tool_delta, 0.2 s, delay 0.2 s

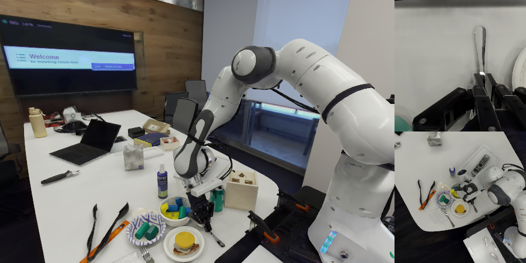R 63 625 606, 37 81 -46, -78 0 -63, 10. Camera 641, 1 33 94, 100 -3 0

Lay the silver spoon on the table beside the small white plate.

R501500499500500500514
